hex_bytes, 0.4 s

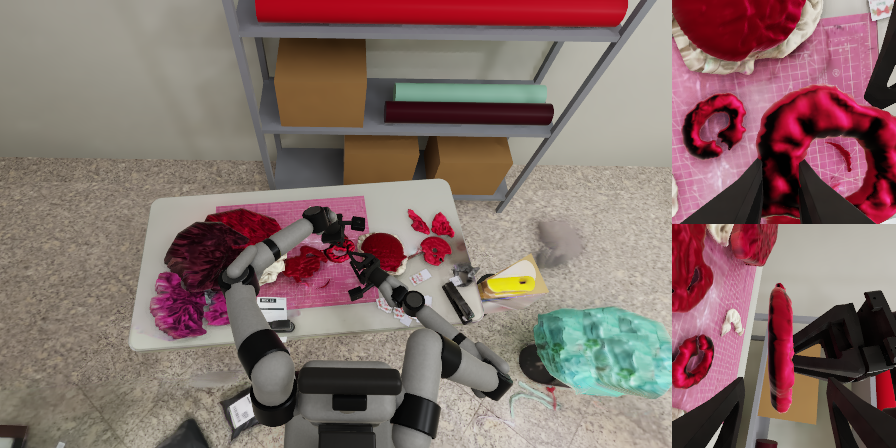R 59 1173 521, -73 17 66, -12 -99 11, 53. L 17 1186 590, 29 95 -11, -5 -10 -99, 20. Camera 1344, 0 87 49, 100 0 0

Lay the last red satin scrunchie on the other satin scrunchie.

80780987E800800800657800800800800800800E7F
